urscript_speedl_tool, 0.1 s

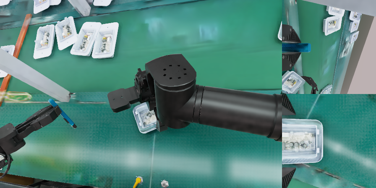R -180 680 210, -27 96 -9, -33 -1 94, 108. L -472 544 209, 58 47 66, 81 -39 -44, 20. Camera 712, -29 88 37, 95 32 0

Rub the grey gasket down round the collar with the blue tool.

speedl(in_tool([0.011, 0.004, -0.053, -0.05, 0.22, 0.12]), a=5) # right
rq_move(0) # right
speedl(in_tool([0.001, 0.040, 0.021, -0.17, 0.03, 0.20]), a=5) # left
rq_move(255) # left
